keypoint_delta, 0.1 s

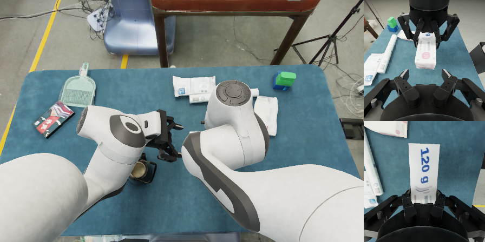R 100 710 220, 0 100 0, 0 0 -100, 56. L -8 705 218, 71 71 6, 8 0 -100, 85. Camera 864, -1 92 38, 100 1 0

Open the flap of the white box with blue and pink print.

R500500500500500495500500504 L506507500500500501500500501
